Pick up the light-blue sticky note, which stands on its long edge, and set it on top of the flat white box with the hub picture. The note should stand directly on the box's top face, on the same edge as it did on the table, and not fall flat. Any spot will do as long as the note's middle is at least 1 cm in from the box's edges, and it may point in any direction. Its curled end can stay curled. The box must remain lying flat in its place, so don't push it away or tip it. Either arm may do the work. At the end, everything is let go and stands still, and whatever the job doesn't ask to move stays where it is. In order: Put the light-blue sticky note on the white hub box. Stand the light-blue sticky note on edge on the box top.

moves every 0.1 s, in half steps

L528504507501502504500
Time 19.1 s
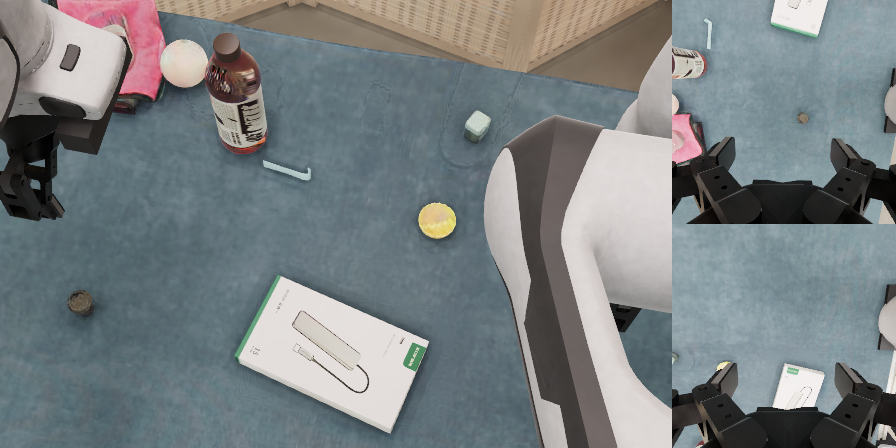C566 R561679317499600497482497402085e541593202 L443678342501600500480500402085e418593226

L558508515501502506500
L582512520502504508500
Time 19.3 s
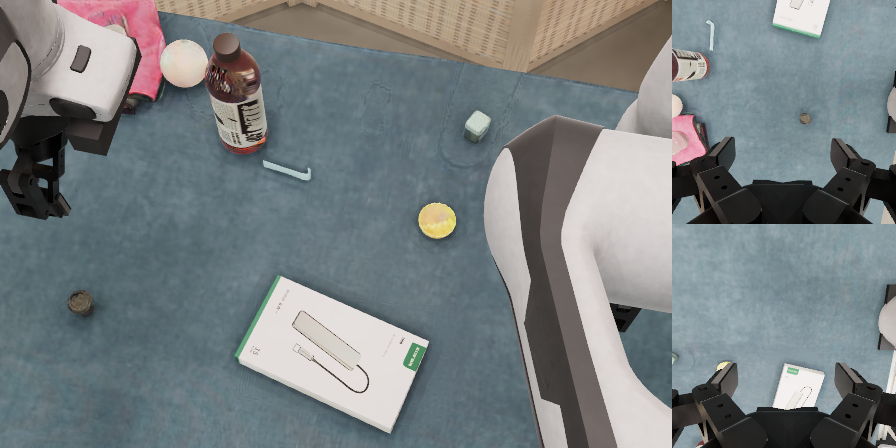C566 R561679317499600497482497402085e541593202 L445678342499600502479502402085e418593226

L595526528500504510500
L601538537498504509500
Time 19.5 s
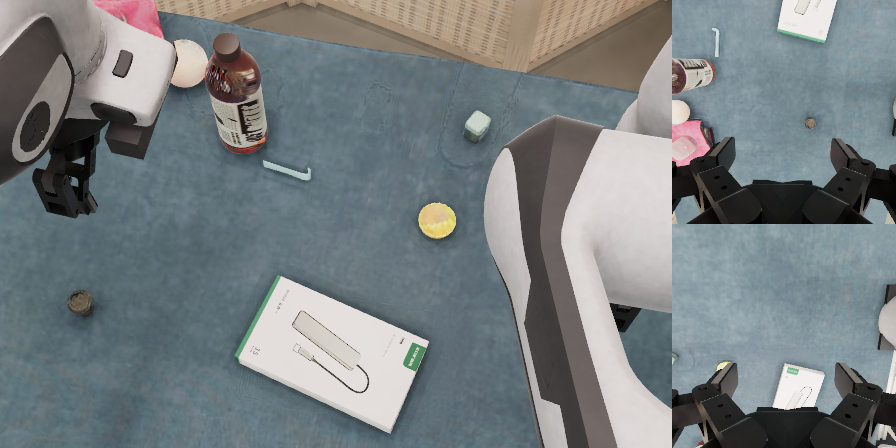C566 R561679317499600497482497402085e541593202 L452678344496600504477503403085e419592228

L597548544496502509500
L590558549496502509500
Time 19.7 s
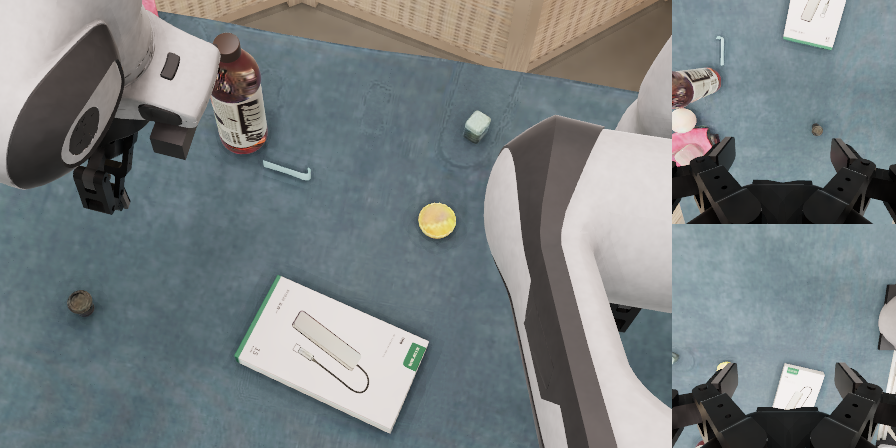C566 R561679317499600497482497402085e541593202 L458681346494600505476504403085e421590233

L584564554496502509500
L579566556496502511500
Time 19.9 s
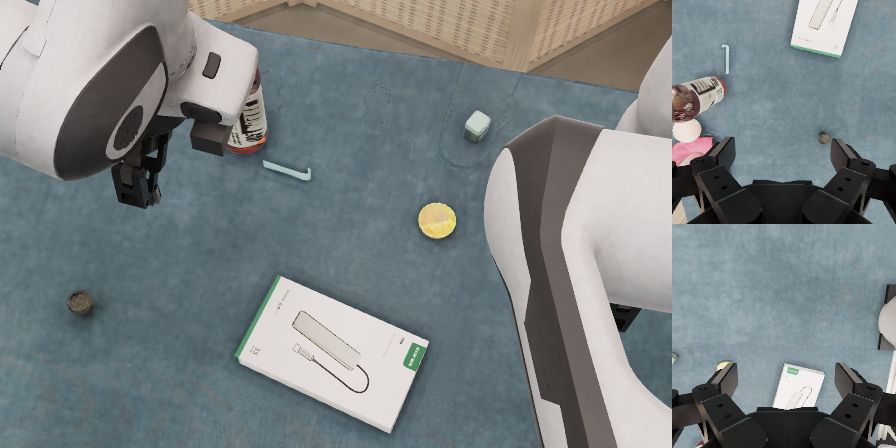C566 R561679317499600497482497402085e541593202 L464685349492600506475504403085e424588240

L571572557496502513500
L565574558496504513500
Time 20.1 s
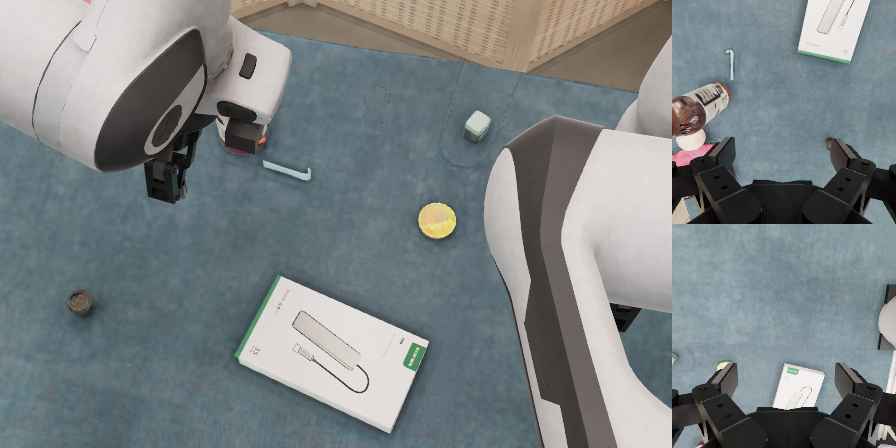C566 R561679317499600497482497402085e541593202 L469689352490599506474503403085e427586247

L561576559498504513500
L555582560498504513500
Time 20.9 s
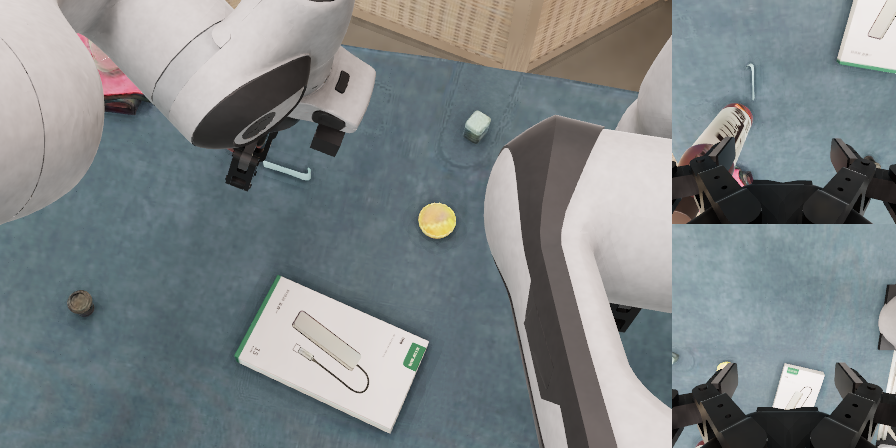C566 R561679317499600497482497402085e541593202 L482710366479597509470502405085e436588277

L534600556500504510500
L532600555500504510500
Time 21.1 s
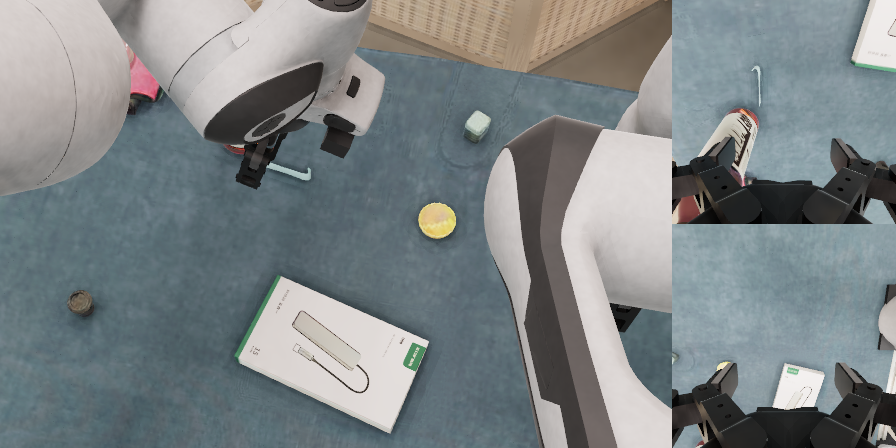C566 R561679317499600497482497402085e541593202 L483716369477597509468502405085e438590285

L530604549500504510500
L528606545500504510500
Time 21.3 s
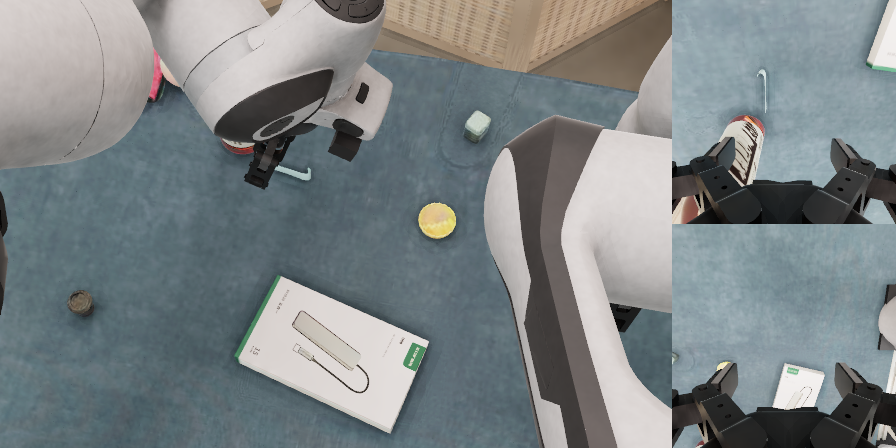C566 R561679317499600497482497402085e541593202 L485723372474596510467501406085e440593292

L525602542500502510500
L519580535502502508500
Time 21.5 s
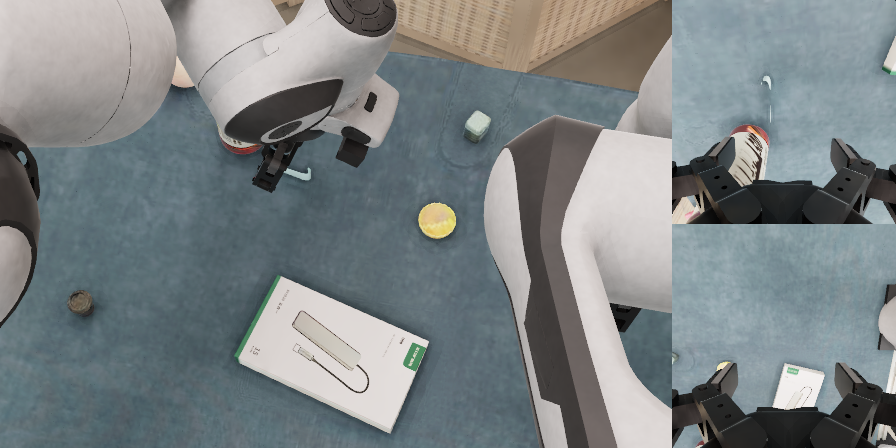C566 R561679317499600497482497402085e541593202 L486728374473596510467500406085e441596297

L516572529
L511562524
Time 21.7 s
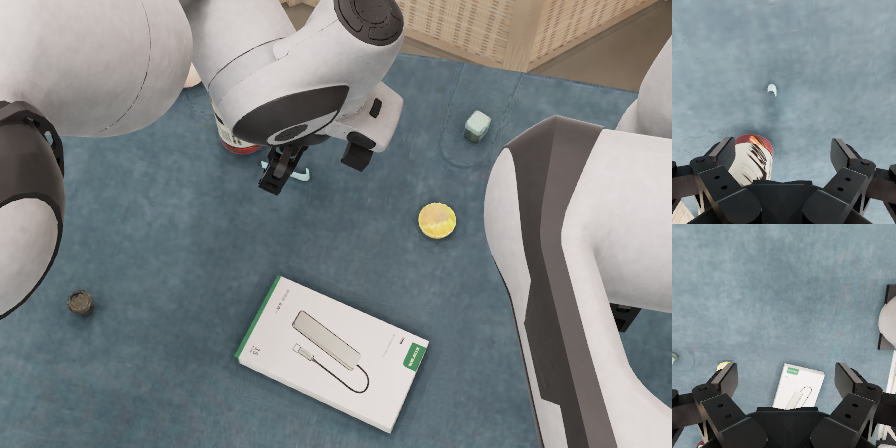C566 R561679317499600497482497402085e541593202 L487734376472595510466500406085e443599302

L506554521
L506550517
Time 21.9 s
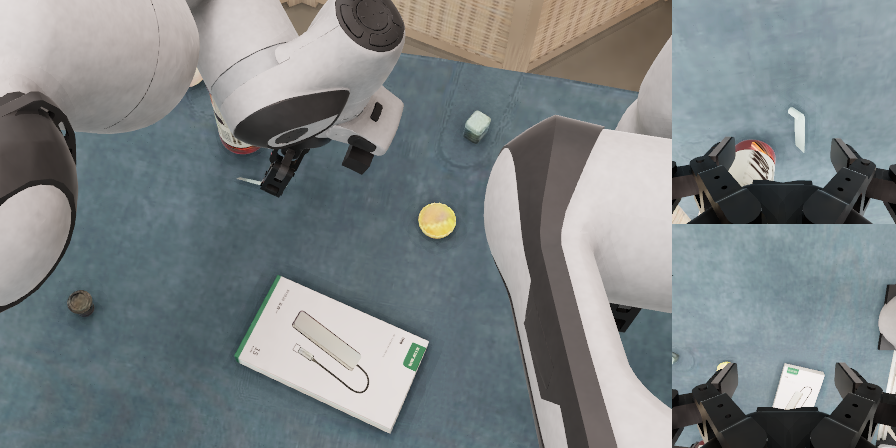C566 R561679317499600497482497402085e541593202 L487737377471595510466500406085e444600304

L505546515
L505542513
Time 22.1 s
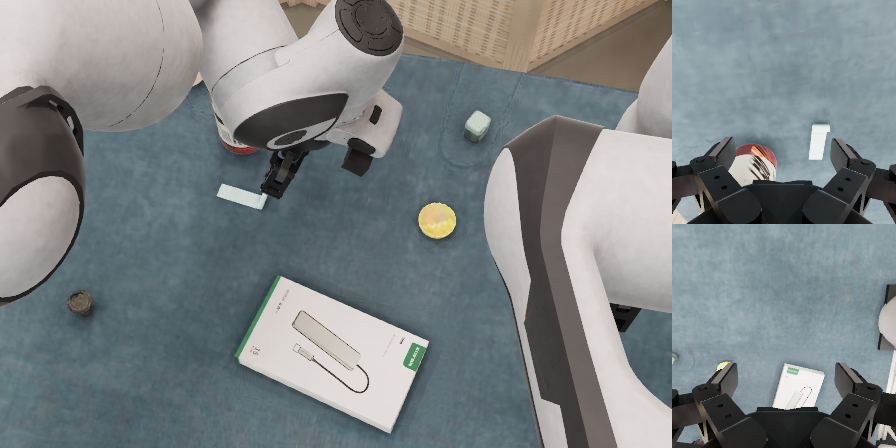C566 R561679317499600497482497402085e541593202 L487739377471595510466500406085e445602305

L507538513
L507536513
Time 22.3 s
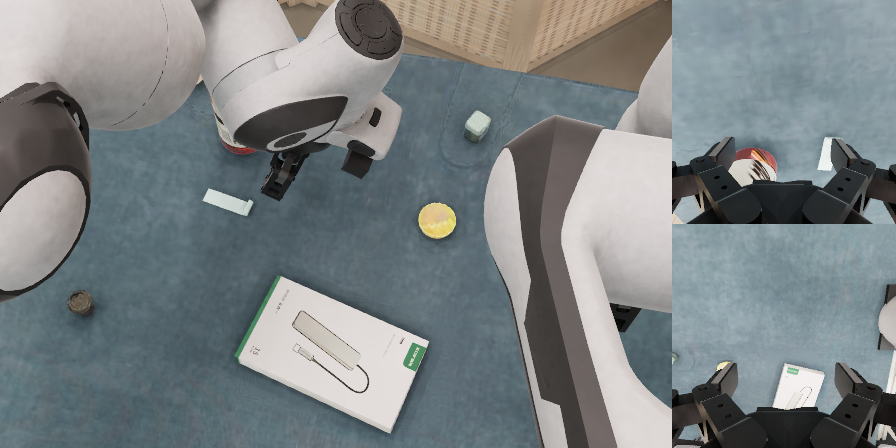C566 R561679317499600497482497402085e541593202 L487741377471595510466500406085e445602306

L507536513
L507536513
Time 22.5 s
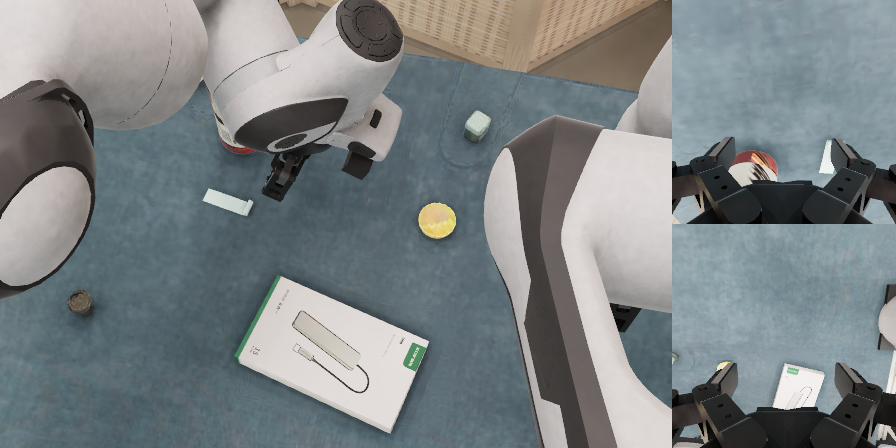C566 R561679317499600497482497402085e541593202 L487742378471595510466500406085e445603307

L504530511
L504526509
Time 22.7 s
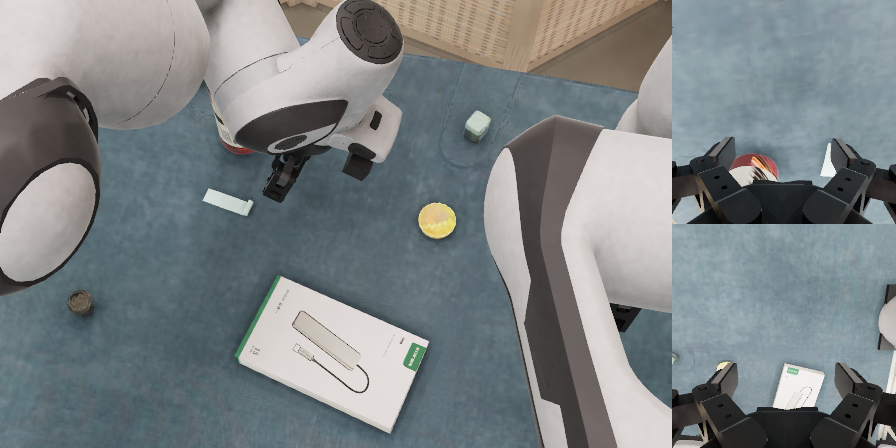C566 R561679317499600497482497402085e541593202 L487743378471595510466500406085e446604308

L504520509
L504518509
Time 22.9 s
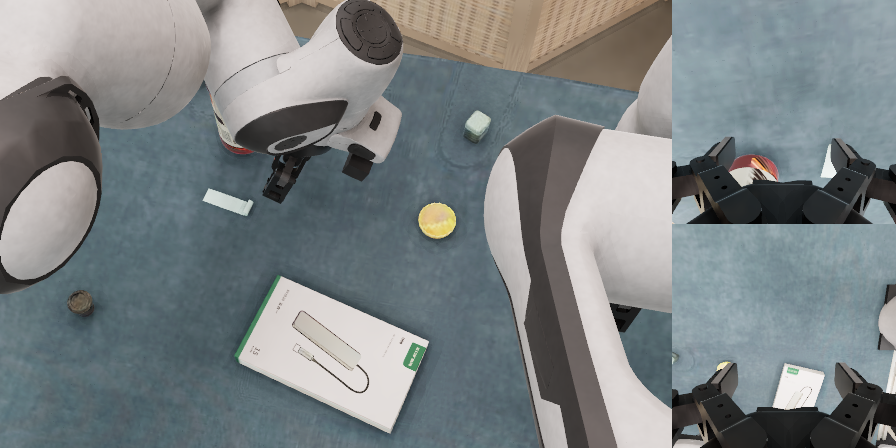C566 R561679317499600497482497402085e541593202 L487743378471595510466500406085e446604308

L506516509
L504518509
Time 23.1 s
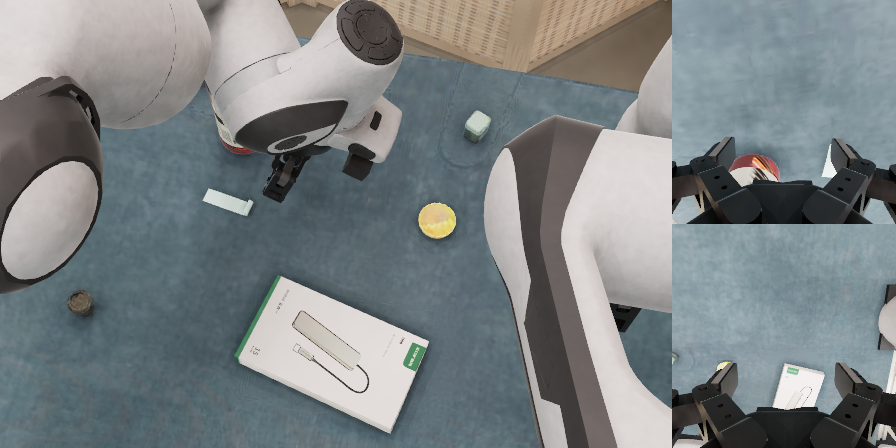C566 R561679317499600497482497402085e541593202 L487743378471595510466500406085e446604308

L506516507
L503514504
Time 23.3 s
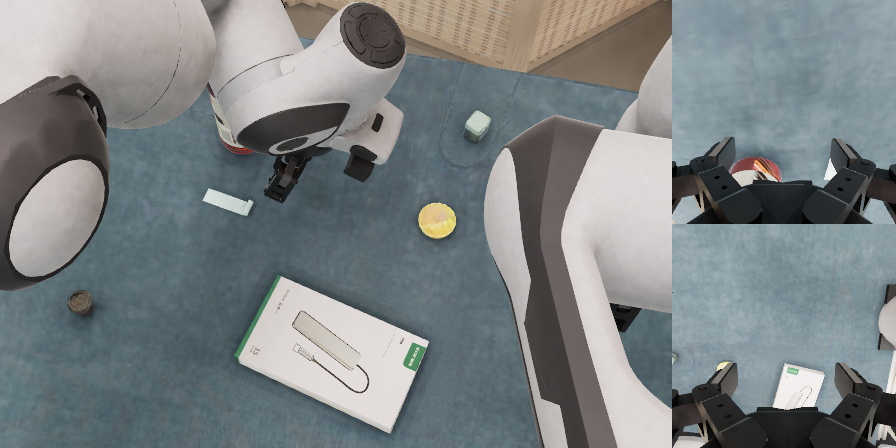C566 R561679317499600497482497402085e541593202 L487744379471595511466500406085e446605309

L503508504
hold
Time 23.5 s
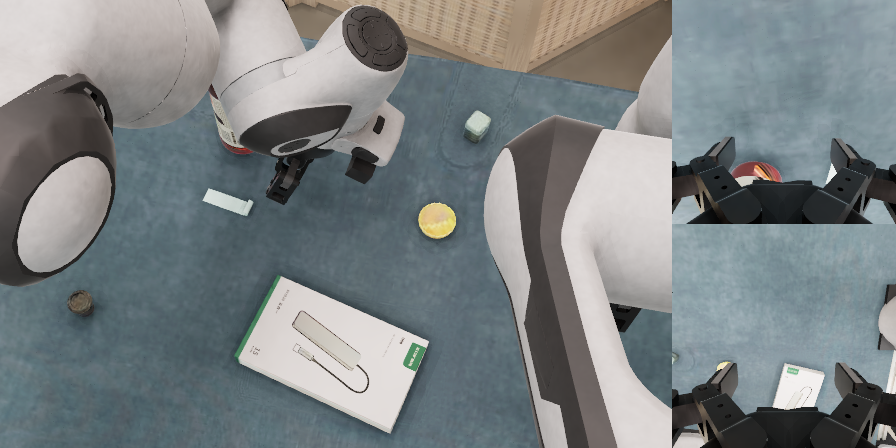C566 R561679317499600497482497402085e541593202 L488746379471595511466500406085e447606310

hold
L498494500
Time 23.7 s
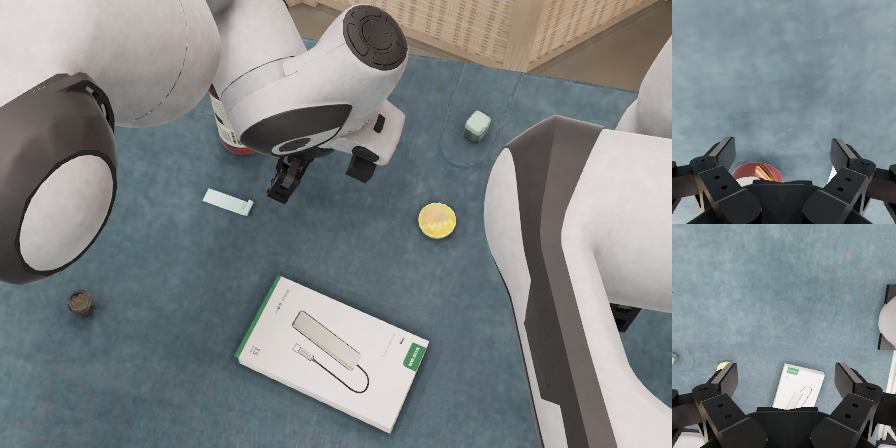C566 R561679317499600497482497402085e541593202 L488746379471595511466500406085e447606310

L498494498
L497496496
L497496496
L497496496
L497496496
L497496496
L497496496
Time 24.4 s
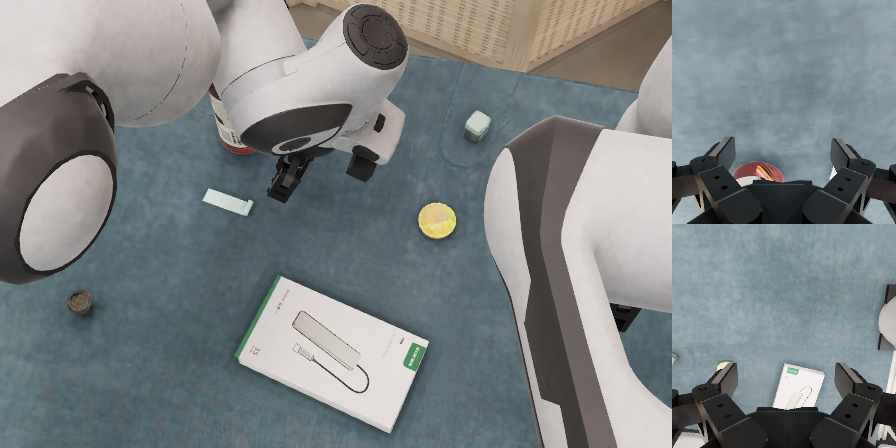C566 R561679317499600497482497402085e541593202 L488746379471595511466500406085e447606310

L480472463501502504478
L463446430501504506478
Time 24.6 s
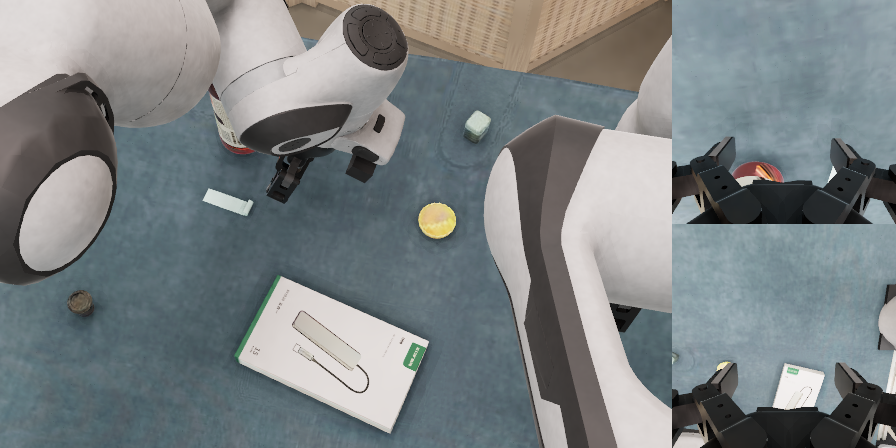C566 R561679317499600497482497402085e541593202 L488746378470595511466500406078e447605309

L445448417501506506460
L434454417501506506474
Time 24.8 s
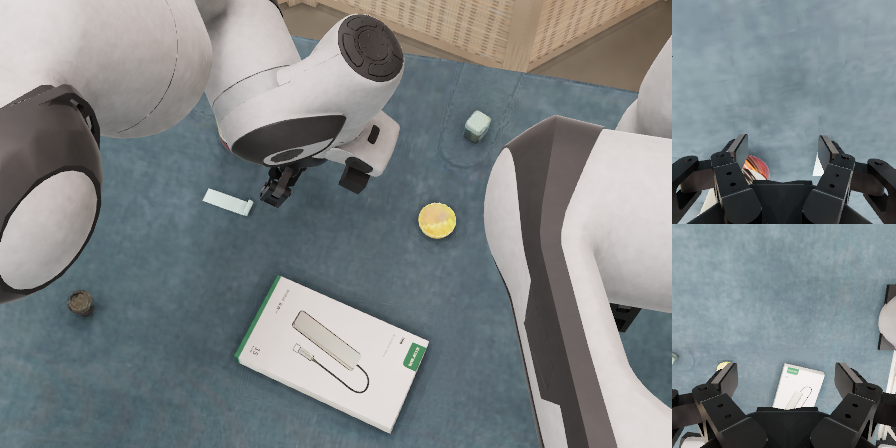C566 R561679317499600497482497402085e541593202 L485743374469594511465499406057e446602306

L433468430503504505482
L442482446503502504493
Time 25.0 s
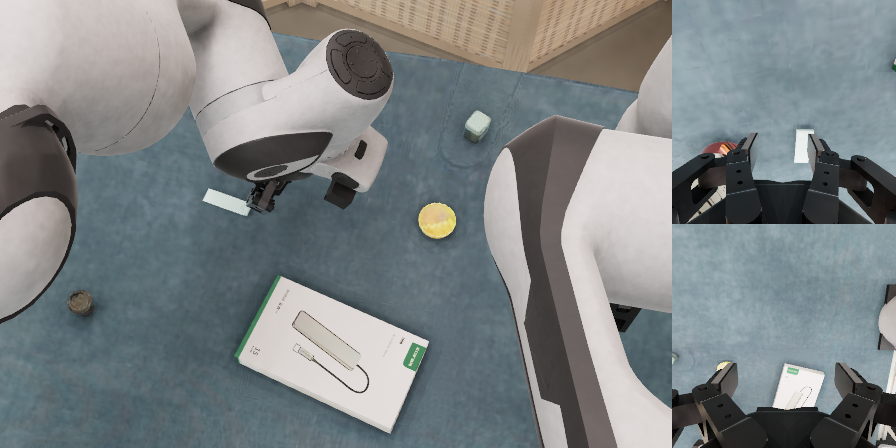C566 R561679317499600497482497402085e541593202 L481741369467594512463499407045e444599301

L458502464
L473514479
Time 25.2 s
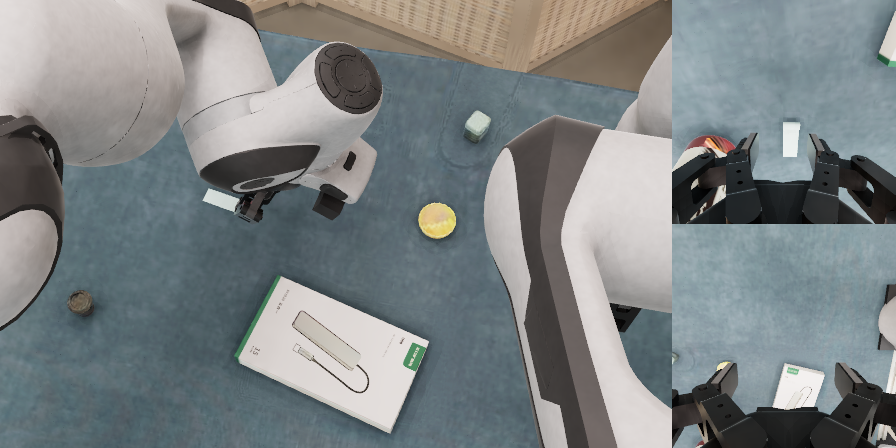C566 R561679317499600497482497402085e541593202 L478741367466593513463499407045e443597299

L483520487
L488520492
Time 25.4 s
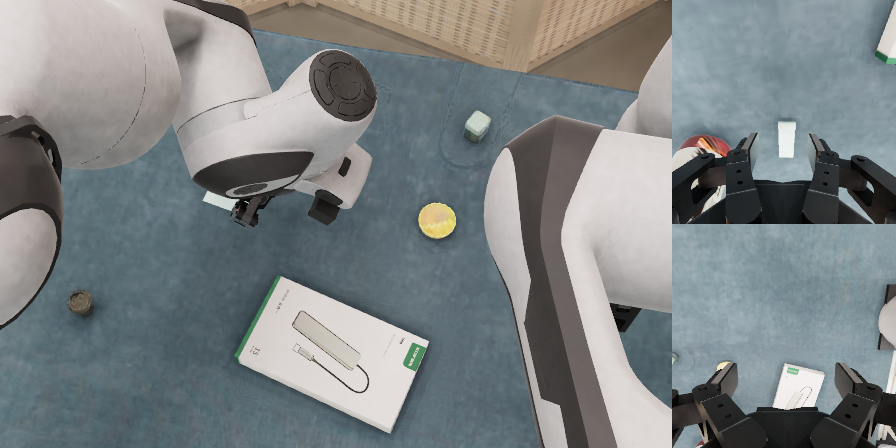C566 R561679317499600497482497402085e541593202 L477742366466593513463500407045e443597299

L491524496
L493526495
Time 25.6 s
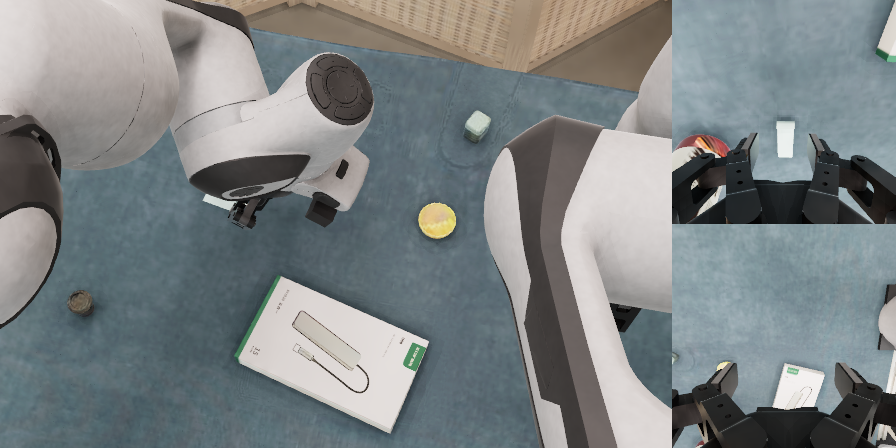C566 R561679317499600497482497402085e541593202 L476742366466593514463500407045e443597299

L495530495
L497532495
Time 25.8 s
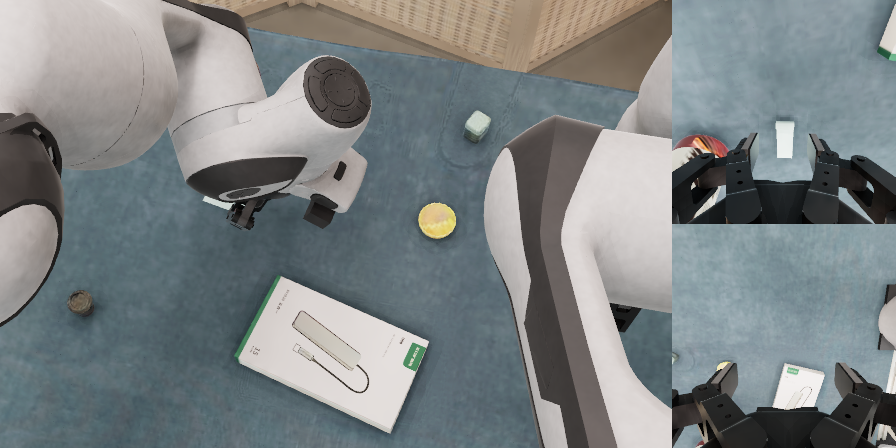C566 R561679317499600497482497402085e541593202 L475743366466593514463500407045e443598300

L499528496
L501524496
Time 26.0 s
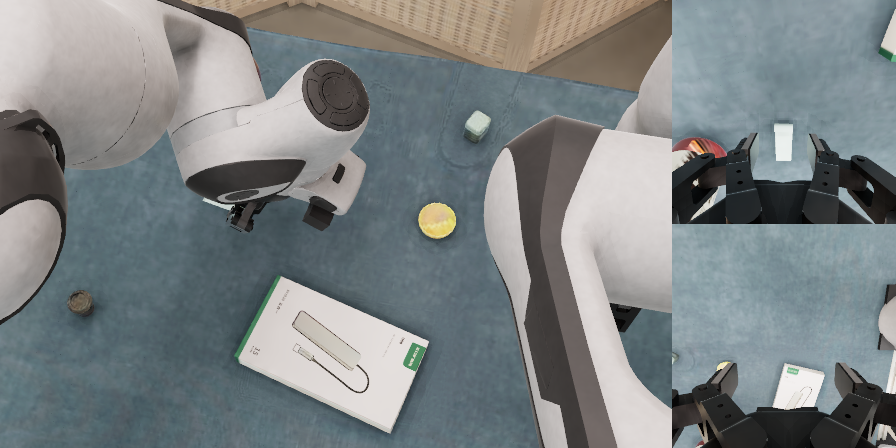C566 R561679317499600497482497402085e541593202 L475744366466593514463500407045e443598301

L502518498
L502514498
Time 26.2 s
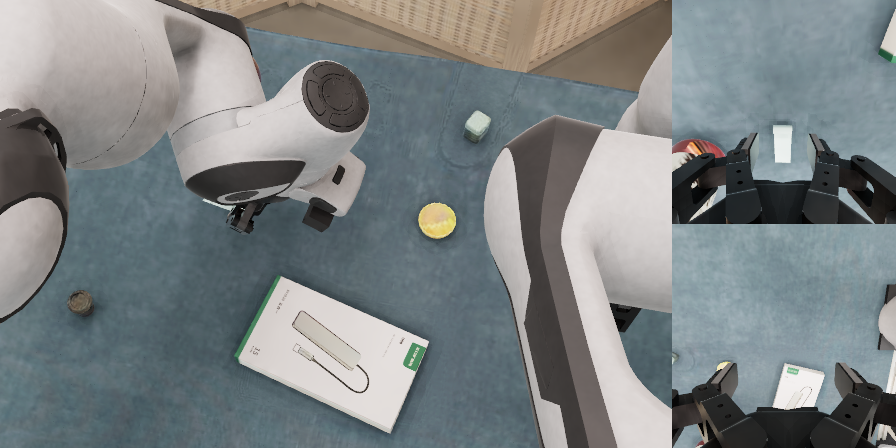C566 R561679317499600497482497402085e541593202 L475745365467593513463500407045e443598301

L502514500
L502514500
L502514500
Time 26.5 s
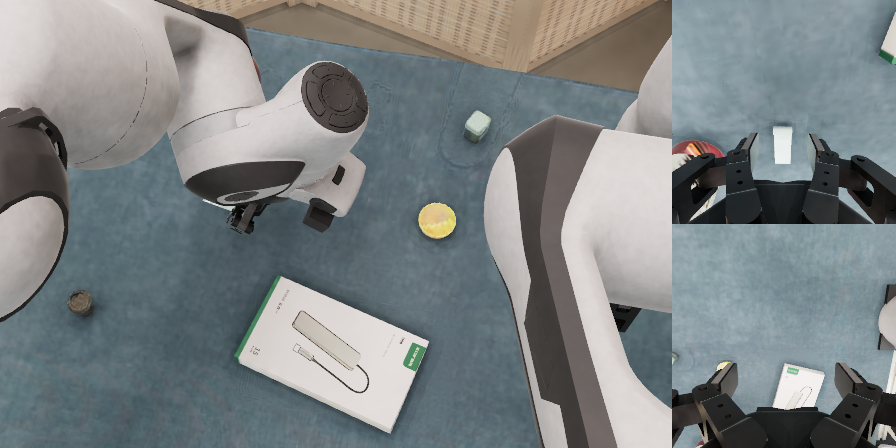C566 R561679317499600497482497402085e541593202 L475745365467593513463500407045e443598301

L502512500
L500506500
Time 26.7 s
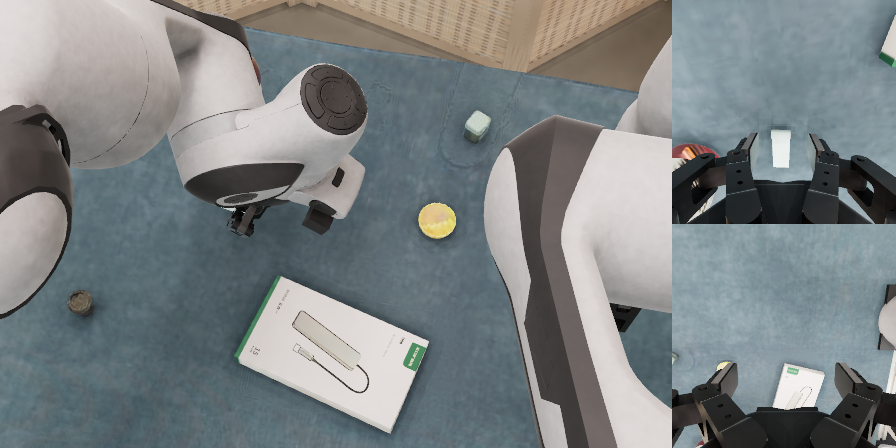C566 R561679317499600497482497402085e541593202 L475746365467594513463500407045e444599302

L501502504
L501498506
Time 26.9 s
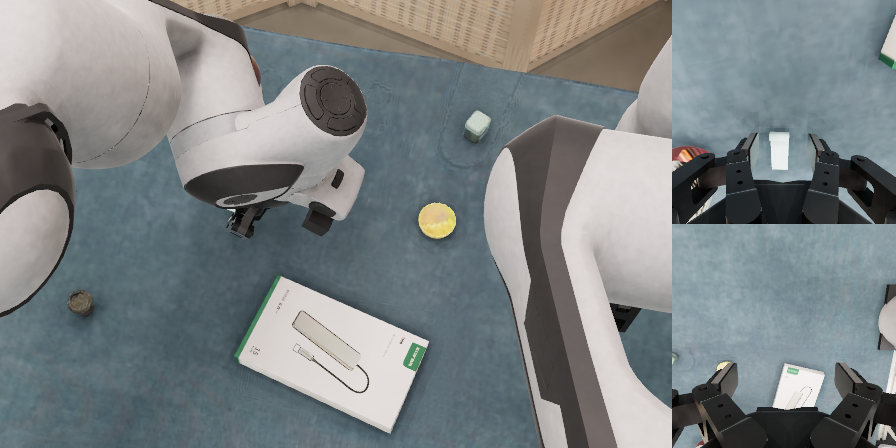C566 R561679317499600497482497402085e541593202 L475747365467594512463499407045e444599302

L501496506
L503496504
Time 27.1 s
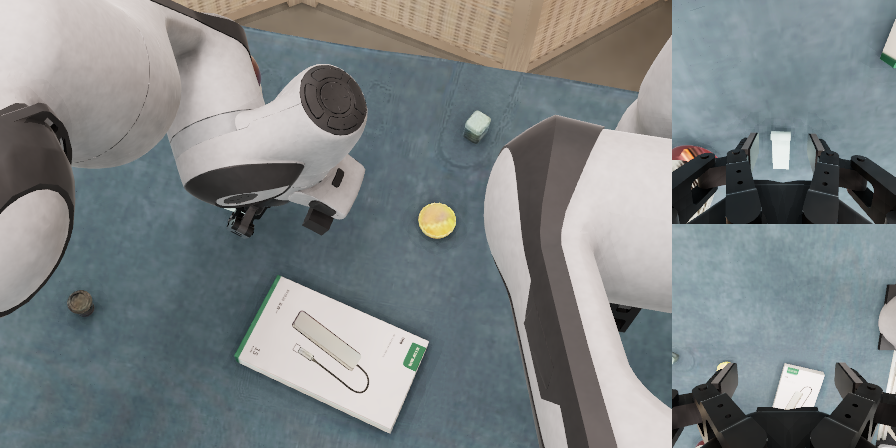C566 R561679317499600497482497402085e541593202 L475747365467594513463500407045e444599302

L501498504
hold
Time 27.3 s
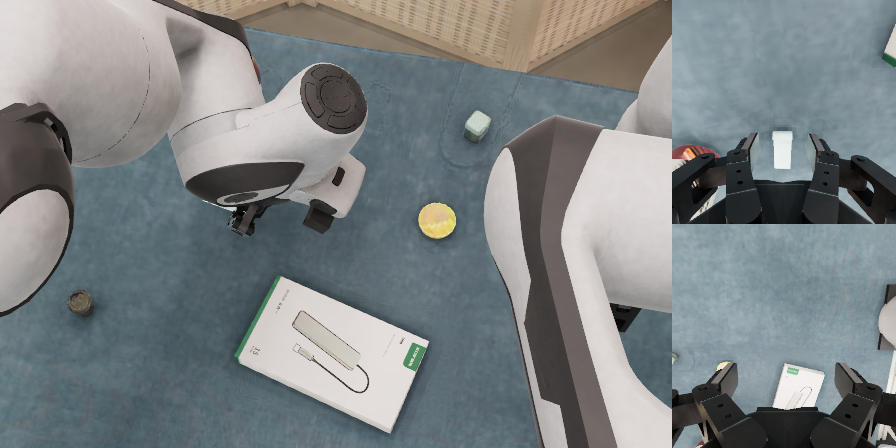C566 R561679317499600497482497402085e541593202 L476746365467594513463500407045e444599302

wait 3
L500504498
L500508498
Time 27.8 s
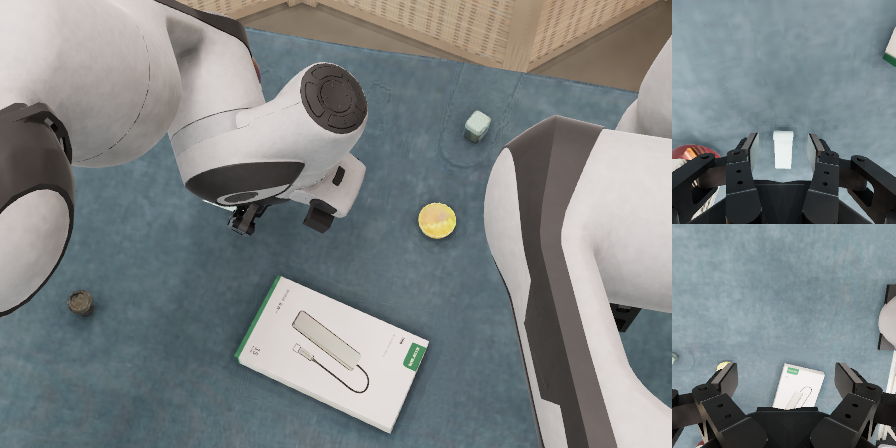C566 R561679317499600497482497402085e541593202 L476746365467594513463500407045e444599302

L500508498500500500460
L502508498500500500460
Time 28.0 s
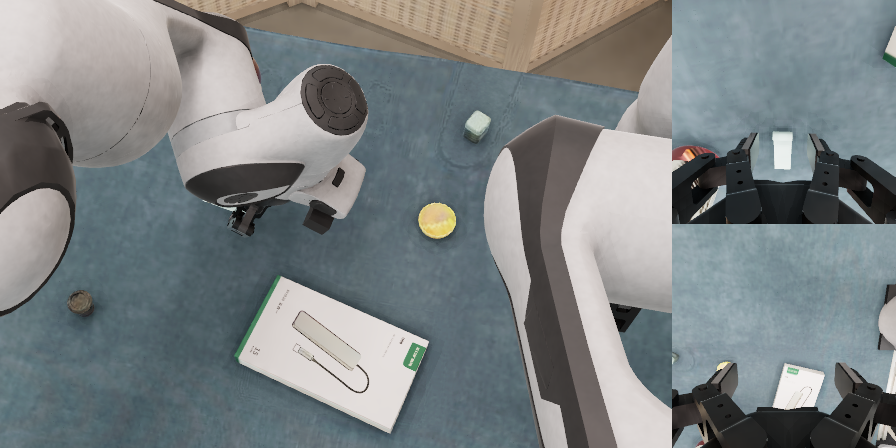C566 R561679317499600497482497402085e541593202 L475747365467594513463500407037e444599302

L502506500500500500460
L502504500500500500470
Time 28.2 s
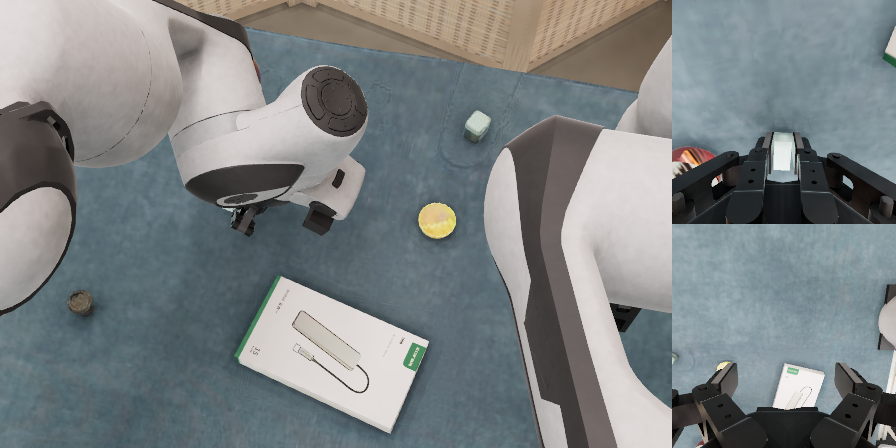C566 R561679317499600497482497402085e541593202 L475747365467593513463500407017e444599303

L502502500500500498483
L502502500500500498483
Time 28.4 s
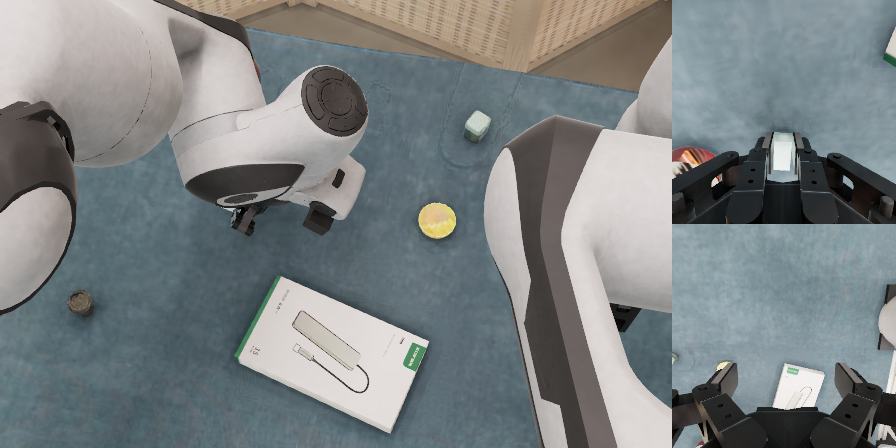C566 R561679317499600497482497402085e541593202 L475747365467594513463500407017e444599303

L502502500500500498483
hold
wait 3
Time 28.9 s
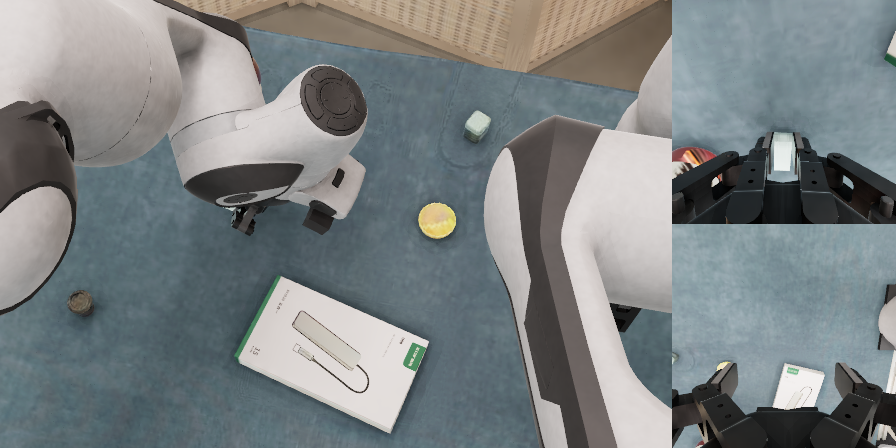C566 R561679317499600497482497402085e541593202 L476747365467594513463500407017e444599303

L500456488
L498408478
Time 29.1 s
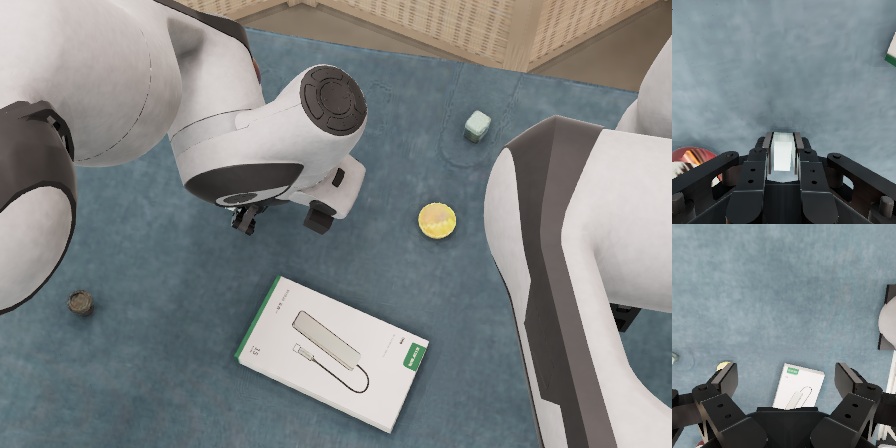C566 R561679317499600497482497402085e541593202 L476747366468594513463500407017e444599303

L496408478
L490414480
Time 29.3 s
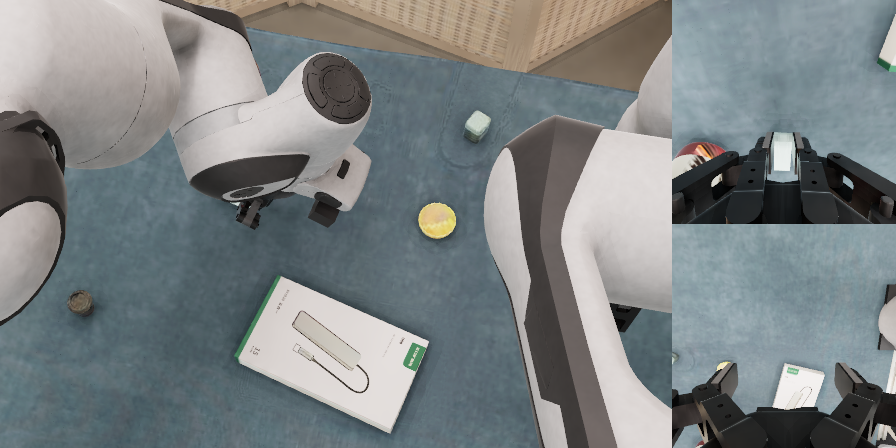C566 R561679317499600497482497402085e541593202 L478742366469594513463501407017e443597299

L481438477
L478462472
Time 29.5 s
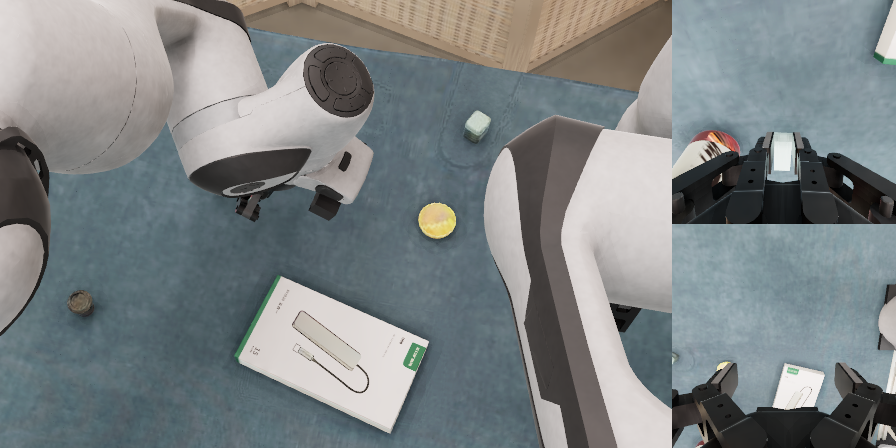C566 R561679317499600497482497402085e541593202 L478738366469594515463502407017e442596297

L478476470
L483480477
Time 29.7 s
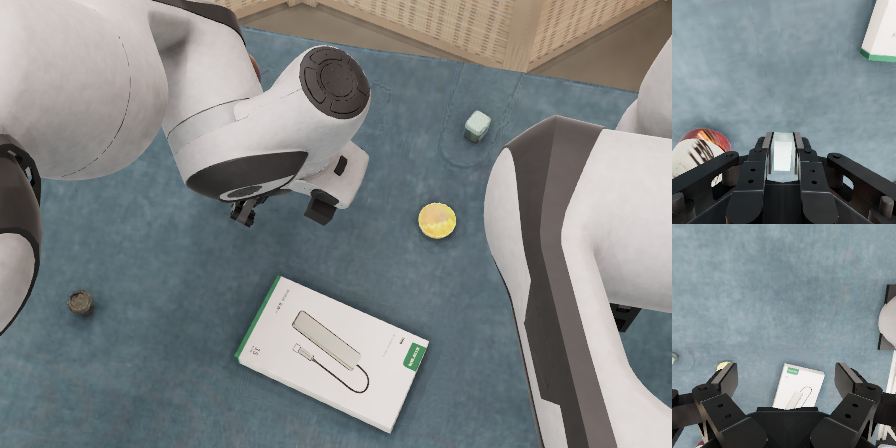C566 R561679317499600497482497402085e541593202 L476738364468594513463500407017e441595295

L489480488
L496482499
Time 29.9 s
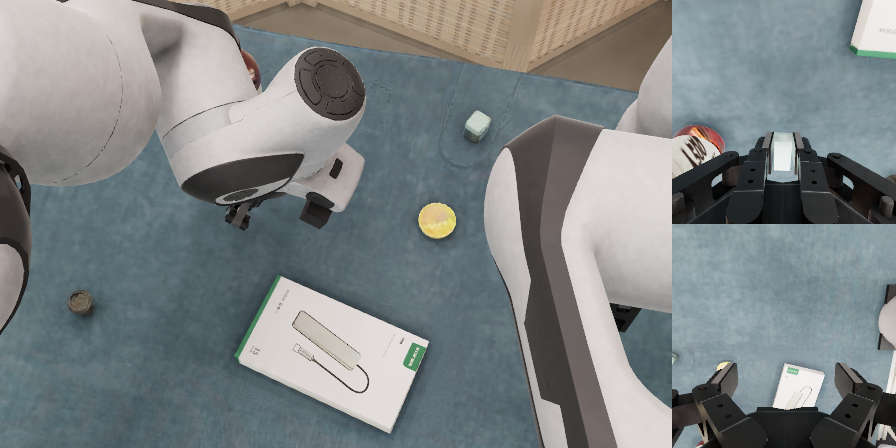C566 R561679317499600497482497402085e541593202 L475737362468594512463499407017e441594293

L500488502
L503496504
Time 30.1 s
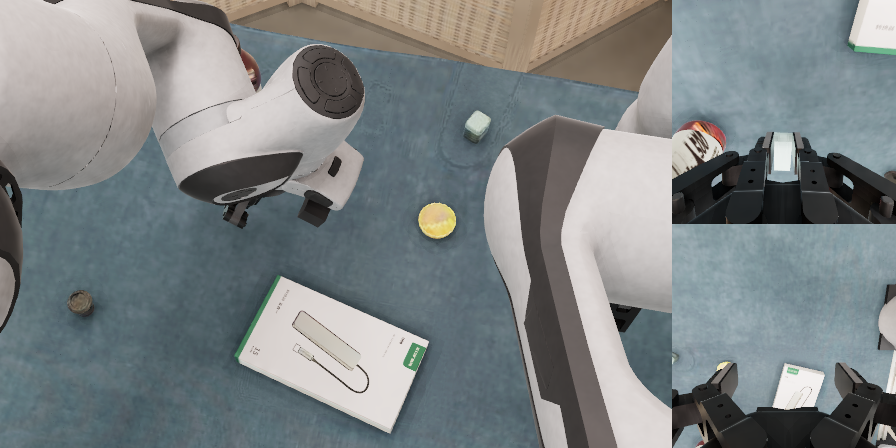C566 R561679317499600497482497402085e541593202 L475735363468594513463500407017e440593292

L504502501
L502506502
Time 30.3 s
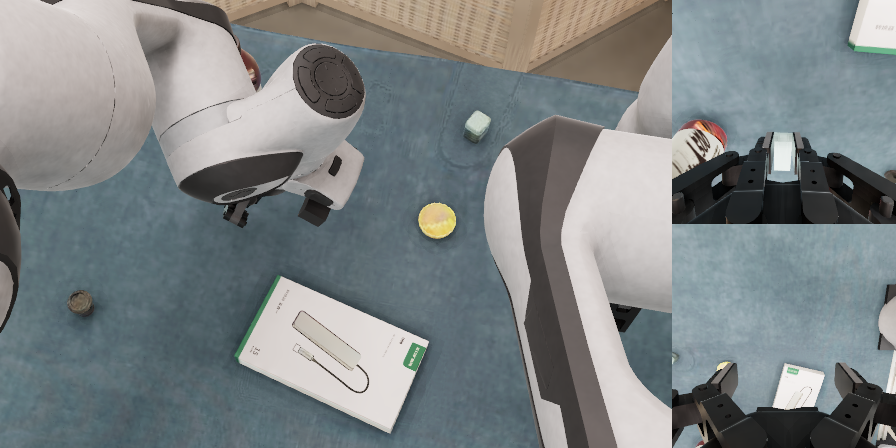C566 R561679317499600497482497402085e541593202 L475735363468594513463500407017e440593292

L502506502
L502506502
L502506502
L502506502
L502506502
L502506502
L502506502
L511500485500484500490
L520494467500468500490
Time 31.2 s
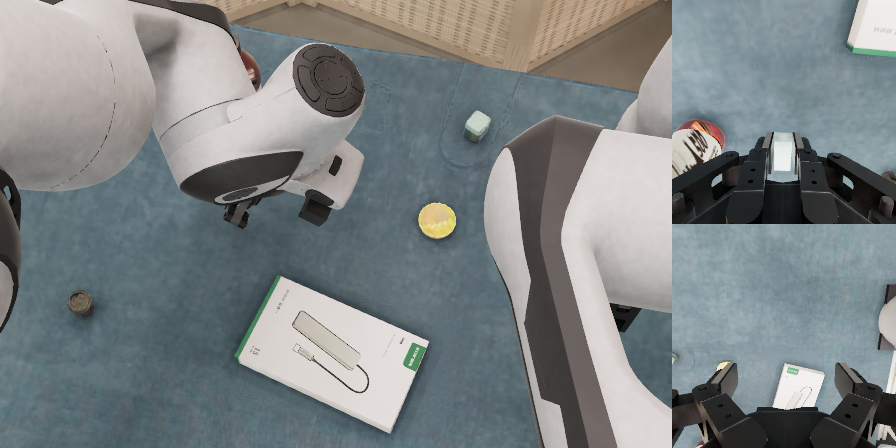C566 R561679317499600497482497402085e541593202 L475735361468594511466500406017e440593292

L529488453500456502490
L538482447502450502490
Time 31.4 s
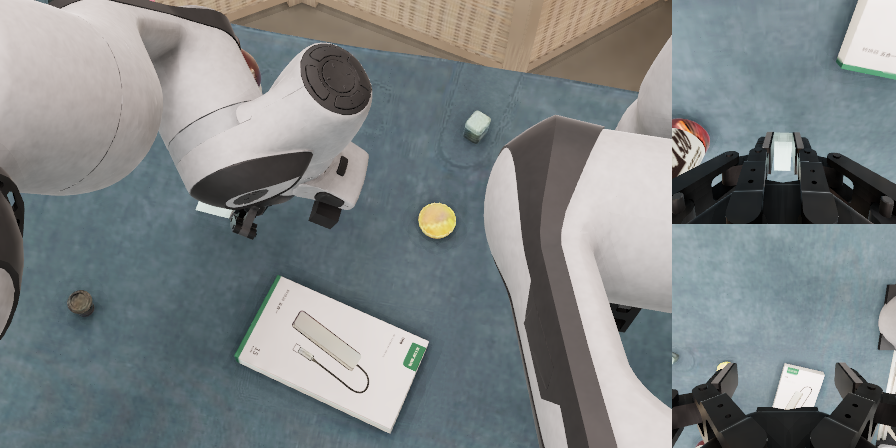C566 R561679317499600497482497402085e541593202 L476735357467594506477498403017e441593291

L540476447505448503490
L539474449505448503490
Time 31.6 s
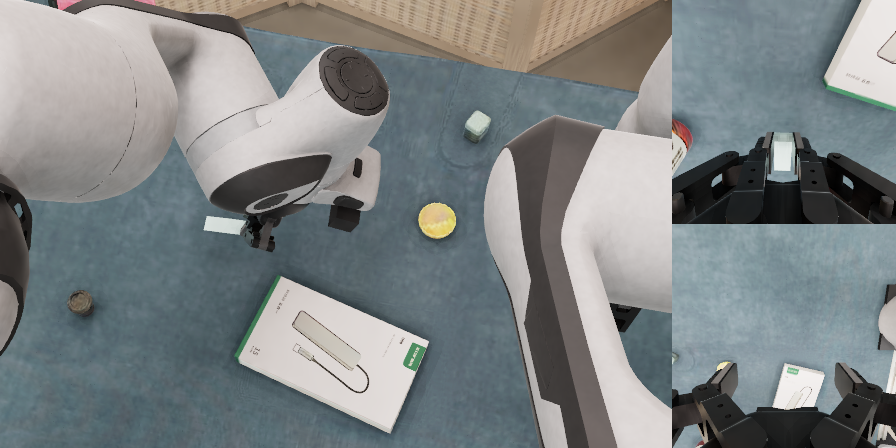C566 R561679317499600497482497402085e541593202 L479735352466594501490497401017e442593291

L535472450505448503490
L533472451507448503490
